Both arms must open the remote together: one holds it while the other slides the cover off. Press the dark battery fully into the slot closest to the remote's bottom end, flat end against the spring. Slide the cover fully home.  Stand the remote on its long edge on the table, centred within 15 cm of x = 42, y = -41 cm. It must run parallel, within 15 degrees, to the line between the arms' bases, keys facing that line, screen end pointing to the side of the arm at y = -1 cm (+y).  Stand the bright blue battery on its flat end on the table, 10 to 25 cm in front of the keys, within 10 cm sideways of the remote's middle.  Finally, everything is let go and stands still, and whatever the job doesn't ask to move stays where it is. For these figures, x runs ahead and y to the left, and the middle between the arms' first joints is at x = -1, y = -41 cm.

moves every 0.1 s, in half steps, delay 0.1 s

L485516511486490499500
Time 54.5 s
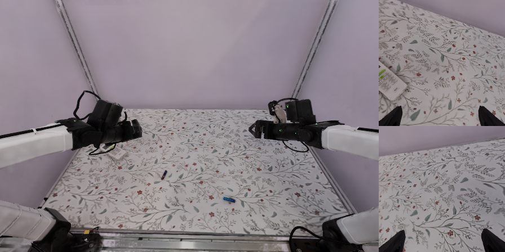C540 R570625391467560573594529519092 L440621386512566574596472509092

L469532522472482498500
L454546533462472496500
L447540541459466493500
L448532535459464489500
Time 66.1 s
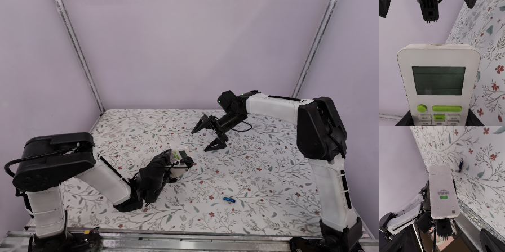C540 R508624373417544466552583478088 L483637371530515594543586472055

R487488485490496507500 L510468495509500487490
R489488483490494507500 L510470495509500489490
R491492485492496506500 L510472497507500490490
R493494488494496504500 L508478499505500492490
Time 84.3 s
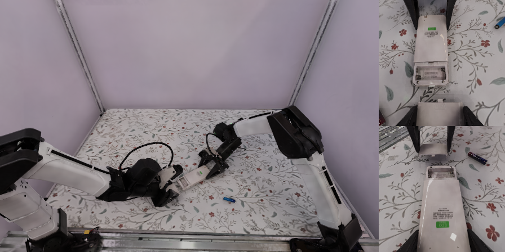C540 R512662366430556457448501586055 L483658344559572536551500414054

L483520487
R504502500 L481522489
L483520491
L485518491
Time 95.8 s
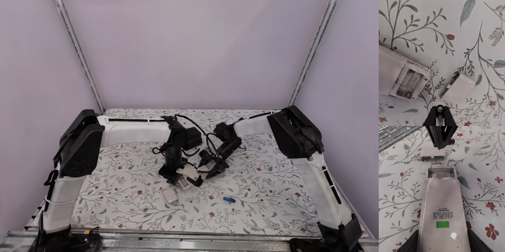C540 R512662366429556457448501586055 L485653349496599488456487411009

L546476499509566485492
L548482499509566487492
L548484501509562487492
L536488500507548492492
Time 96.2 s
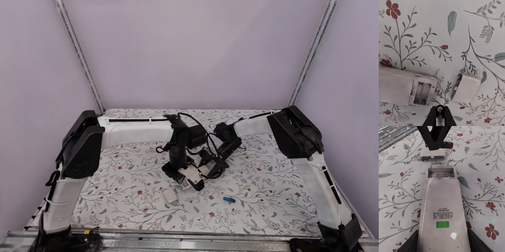C540 R512662366429556457448501586055 L490652349499600490432492427009

L528492500505536492492
L526494504506526494492
L526498504506520494492
L528502506505518492492
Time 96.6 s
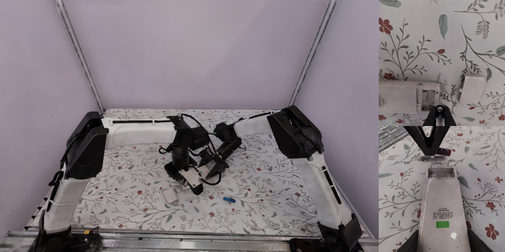C540 R512662366429556457448501586055 L492653349499600491421493439009

L528502506507518492492
L526498504507514492492
L522494503506510494492
L518494499504508496492
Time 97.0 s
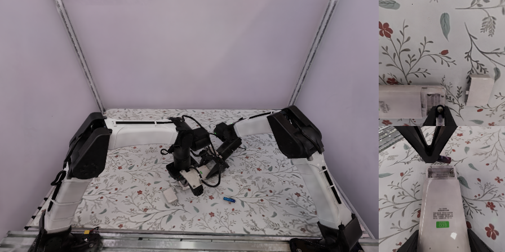C540 R512662366429556457448501586055 L493654350500600492417496444009

L516492499504506498492
L516492497504506496492
L516490499504504496492
L516488499504504496492
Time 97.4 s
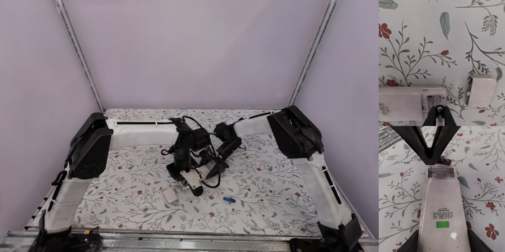C540 R512662366429556457448501586055 L493655350500600492417495445009

L514488501504502496492
L510490501
L502496500
hold
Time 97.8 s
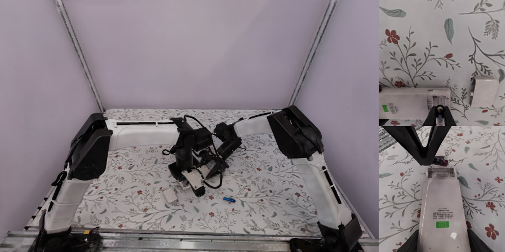C540 R512662366429556457448501586055 L496654349502600493416498446009

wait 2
L498498504
L497500508496500498492
L495500510494500498492
L495500512492500499492
L495504510492498499492
L494512502490498501492
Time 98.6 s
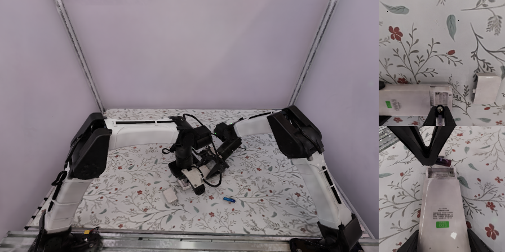C540 R512662366429556457448501586055 L496653352503600494415500447009

L492518495490498503492
L491522491490498503492
L491522491492498503492
L491524491492498501492
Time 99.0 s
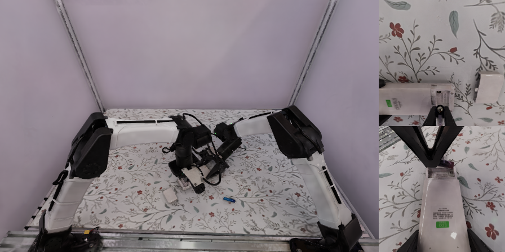C540 R512662366429556457448501586055 L496654352503600493415499447009

L489526491492498501492
L487530489490498503492
L487528489490498503492
L489528491490498503492
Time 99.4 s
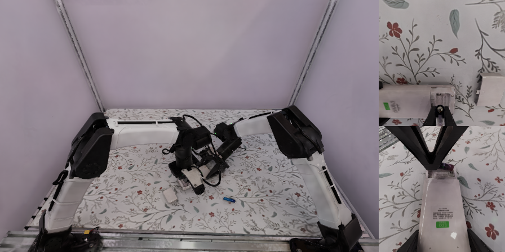C540 R512662366429556457448501586055 L496655352503600493415499447009

L487528491490498503492
L487526489490498503492
L485524489490498503492
L485524489490498505492
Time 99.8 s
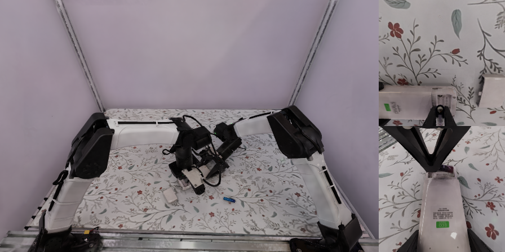C540 R512662366429556457448501586055 L496656352504600494415500447009

L485522489490498503492
L487520491490498503492
L487518491492500503492
L492510497
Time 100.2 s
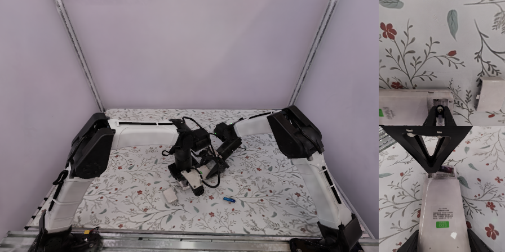C540 R512662366429556457448501586055 L495658351503600491416498446009

L496506496
hold
hold
hold
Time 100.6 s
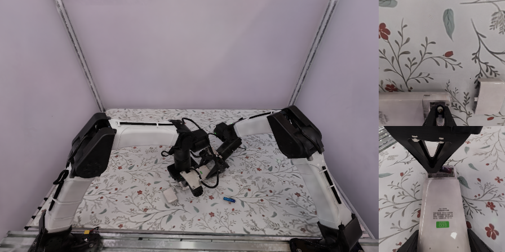C540 R512662366429556457448501586055 L494658350503599490416497447009

hold
L502496498
L506494496498498502492
L508492494
L510488493
L514482495
L514482495
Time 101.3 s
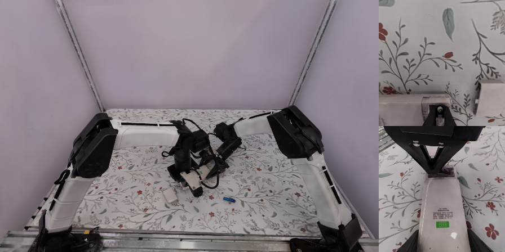C540 R512662366429556457448501586055 L494659350502599489416496447009

L510486495
L506488496
L504492498
L500496498
L500494498
L500494496
L500494496
L500494498
L500494498
L500494498
L500494498
L500494498
L500494498
L500494498
L502494500
L502494500
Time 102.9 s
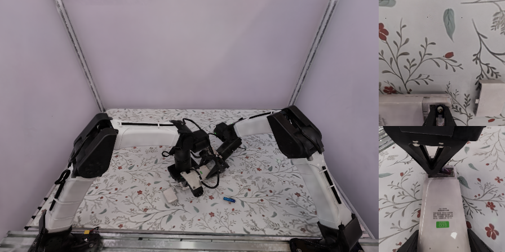C540 R513662366429556457448501586055 L494659350502599489416496446009

L502494500
L502494500
L502494500
L502494500
L502494500
L502494500
L502496500
L502496500
L502496500
L502496500
L502496500
L502496500
L502496500
L500496500
L498498502
L496498502
L494500502498500500492
L494500502
L494500502
L494500504500500500523
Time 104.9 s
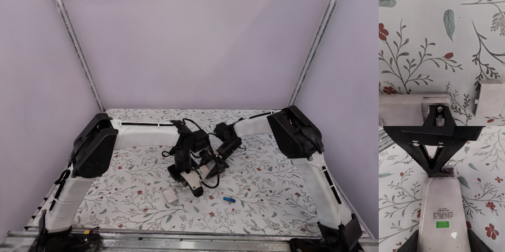C540 R513662366429556457448501586055 L494659350502599488416495446009

L494500504500500500523
L494500504500500500520
L494500504
L494500504
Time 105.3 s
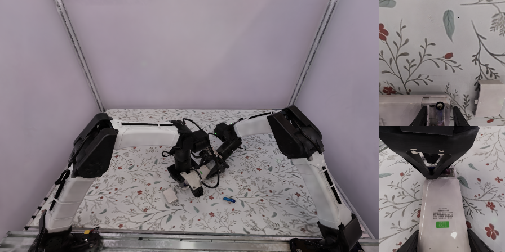C540 R513662366429556457448501586055 L494659350502599488416495446031

L496500502
L496492500502500502500
L498484498506502504500
L498480498519502513500
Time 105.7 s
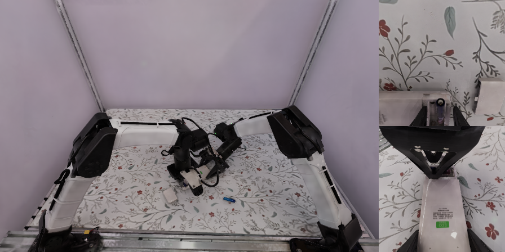C540 R513662366429556457448501586055 L494658351503599488416496445031

L502478498533502522500
L506478498546502527500
L512476499552502531500
L506482506542500523500
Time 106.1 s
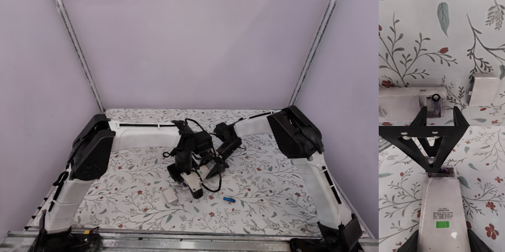C540 R513662366429556457448501586055 L494656349493600502415495448031

L501488516529496516500
L493502522519492511500
L493506520512492507500
L499506518510494505500
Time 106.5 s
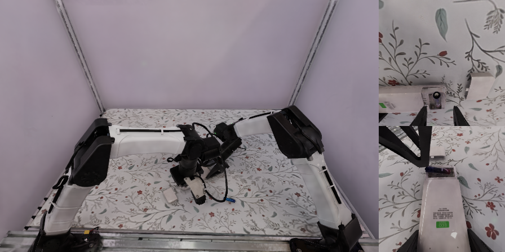C540 R513662366429556457448501586055 L494654348488599510415496448031

L501506516508496505500
L501506512508496503500
L503510508
L498518502
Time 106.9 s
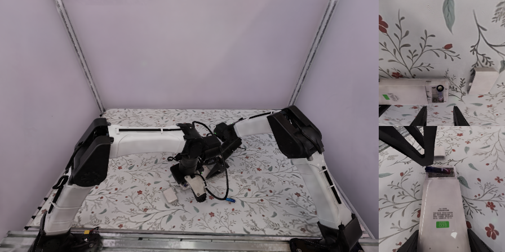C540 R513662366429556457448501586055 L494652350488598515416498446031

L500518498
L502514498
L502506498
L504500498
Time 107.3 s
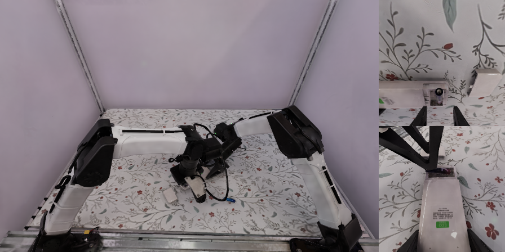C540 R513662366429556457448501586055 L494654350485598515417496445031

L504498498
L502498498
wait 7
L500498498500502500477
L500498498500502500477
L500500498500502500486
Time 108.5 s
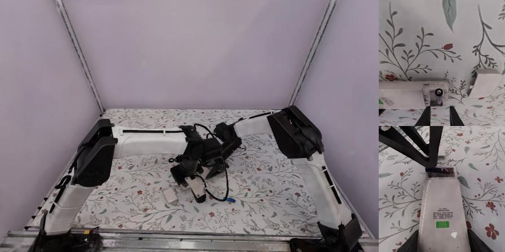C540 R513662366429556457448501586055 L494654350485598515417496445014

hold
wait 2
L498502502
L498506504
L498510506
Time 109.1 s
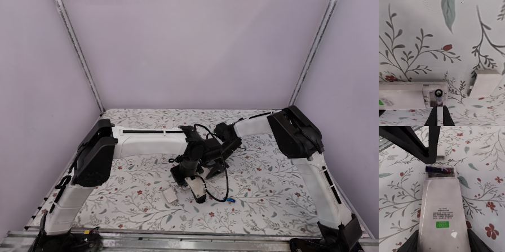C540 R513662366429556457448501586055 L494655350485598515416496446006

L499512508
L499514508
L495516510
L493520510
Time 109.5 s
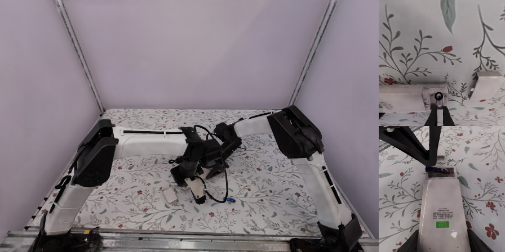C540 R513662366429556457448501586055 L494656350486598515416496447006

L491520513
L491520515
L487522517
L485526517
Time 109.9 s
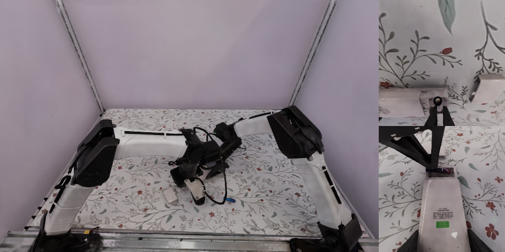C540 R513663366429557457448500586055 L493657350486598516415496447006

L483532517
L485528513
L485526511
L483526511
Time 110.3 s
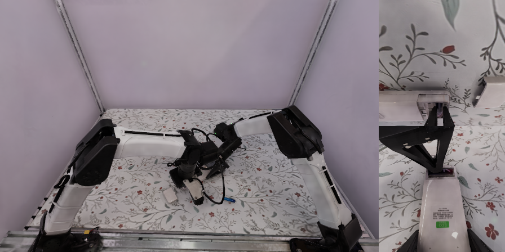C540 R513663366429557457448500585055 L493659352487598516415497447006

L483526511
L483526511
L485526511496496502500
L485526509496496504494
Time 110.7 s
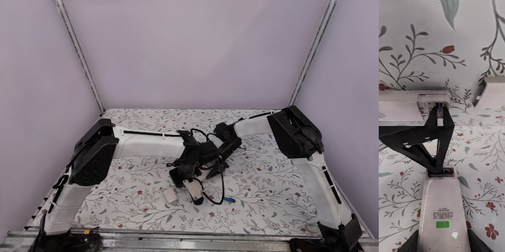C540 R513663366429557457448500585055 L493660352488598517415498448006

L485526509496496504494
L483526509496494504500
L483526509496494504500
L482526507496494504500
L482526507496494504500
L483526509496494504500
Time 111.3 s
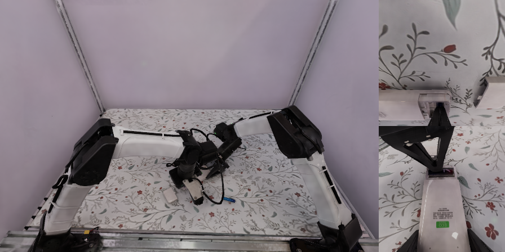C540 R513663366429557457448500585055 L493659352488598517415499448000

L483526509496494506500
L483526509496494506500
L482526507496494506500
L483526509496494506500
L483526509496494506500
L483526509496494506500
L482496503496496504500
L482466497498498502500
L481452491502488494500
L483438489503478484500
L485440489506464474500
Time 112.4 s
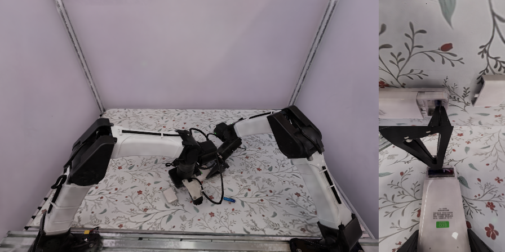C540 R513663366429557457448500585055 L491657351489598517416500446000

L493452490508454465500
L500472494508448461500
L506486498505446460500
L512488501505444458514
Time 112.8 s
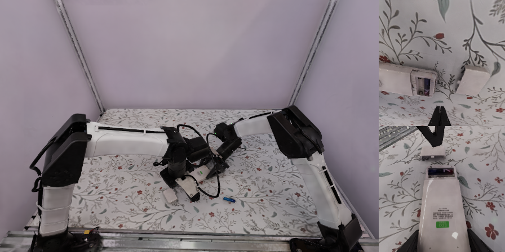C540 R513663366429556457448500585055 L487652349496598520426510434000

L516484503505444454513
L518480505505444452527
L518480505503444450515
L518480505501444450525
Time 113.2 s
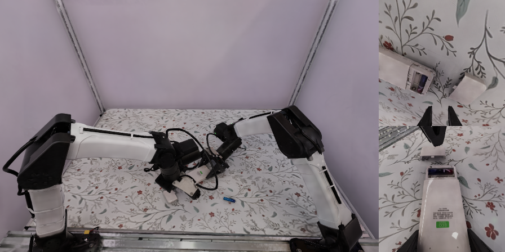C540 R513663366429556457448500585055 L485653347505597522445521419023

L518480505501444448516
L518480505499444448526
L518478507497444446516
L520476507494446444526
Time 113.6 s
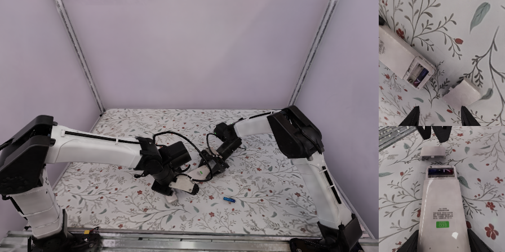C540 R513663366429556457448500585055 L483653345516595525469529410054

L518476507494446444516
L516476507492446444515
L517474509490446444506
L519474509490448443500
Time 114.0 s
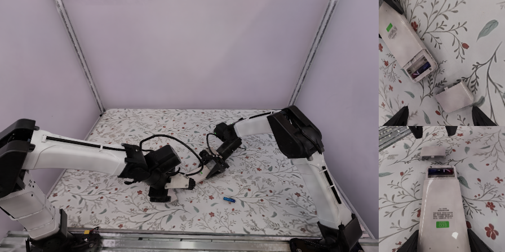C540 R513663366429556457448500585055 L481653343528592528495530405078

L517474509488448443500
L515472509486450441500
L515470509486450439500
L515470509484452439500
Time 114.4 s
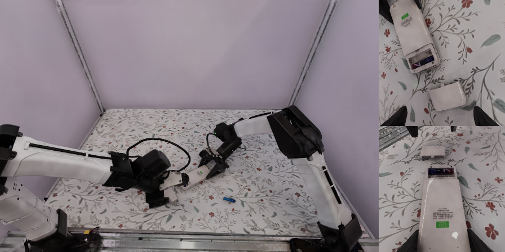C540 R513663366429556457448500585055 L479653341538587530521524405079

L515470509484454439500
L521476513487462447500
L523480515489470455500
L527484516492476462500
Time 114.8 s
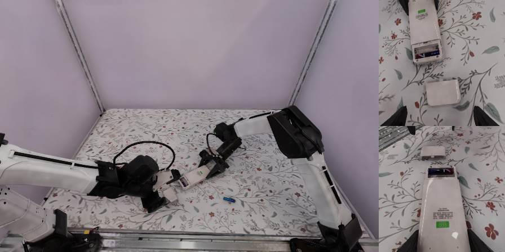C540 R513663366429556457448500585055 L477653340548581533541512410079

L523486517494480466500
L521490517496480468500
L519490515496482472500
L519486517498486476500
